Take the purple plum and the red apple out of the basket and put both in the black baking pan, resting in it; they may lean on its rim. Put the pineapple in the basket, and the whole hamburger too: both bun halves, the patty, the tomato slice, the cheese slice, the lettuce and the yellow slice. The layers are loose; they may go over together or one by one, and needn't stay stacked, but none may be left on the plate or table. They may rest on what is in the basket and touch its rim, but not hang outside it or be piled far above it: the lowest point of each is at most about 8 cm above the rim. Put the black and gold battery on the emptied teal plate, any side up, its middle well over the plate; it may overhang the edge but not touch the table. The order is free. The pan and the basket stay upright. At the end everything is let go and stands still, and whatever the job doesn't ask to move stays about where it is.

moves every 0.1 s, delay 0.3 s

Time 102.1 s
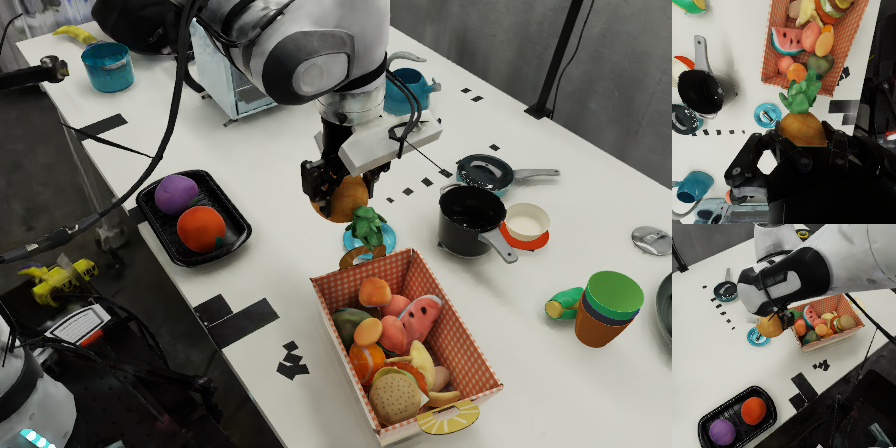C546 R506649398499600500418499442073e419523346

R533503447501492499490
R528523462501494500490
R521543483501496499490
R518556497501496499490
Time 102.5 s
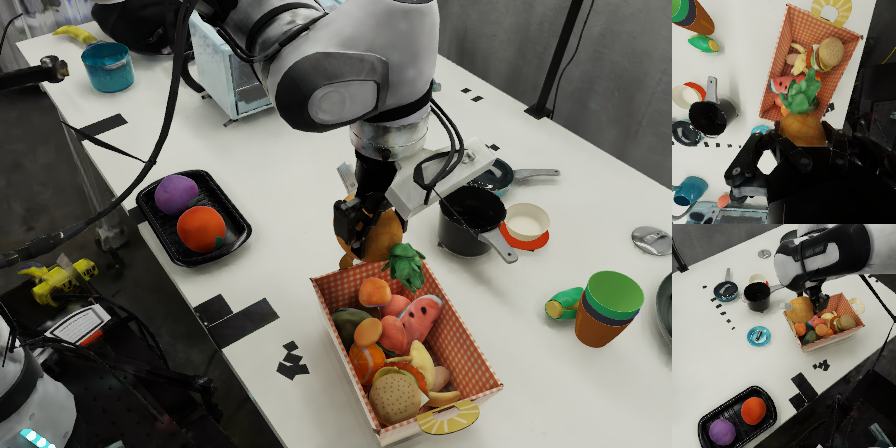C546 R516646375499600499424499435073e419522341

R517554504500497498490
R518546505
R519532505500499497490
R520521504499499497490
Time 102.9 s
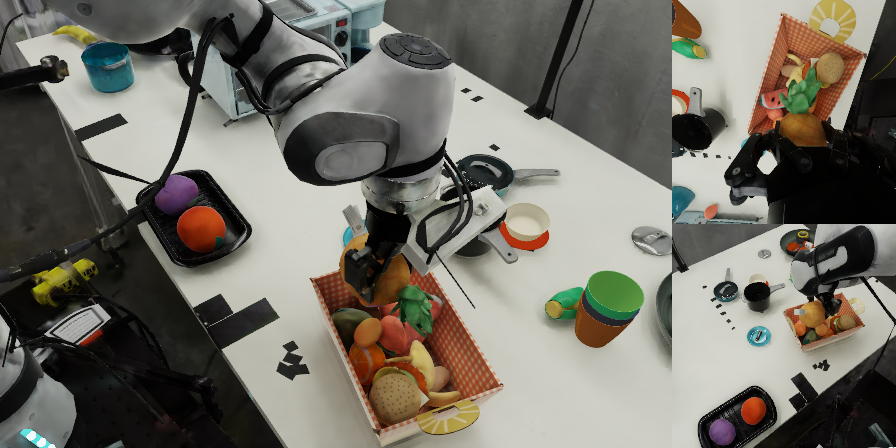C546 R516658369498600500426498433073e424524341

R520510503499499497490
R520502503499499497490
R520499502499499497490
R520498502499499496490
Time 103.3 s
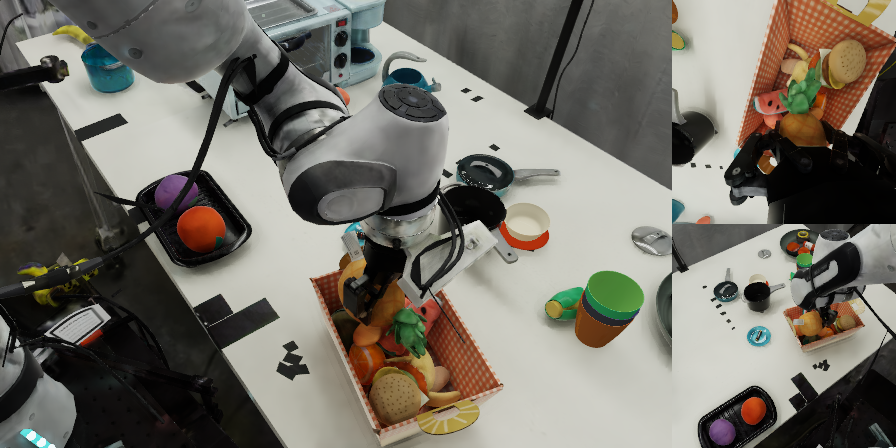C546 R516670370497600501426498433073e432528342

R520498502499499496490
R520498502499499497490
R518498502499499497490
R515499503
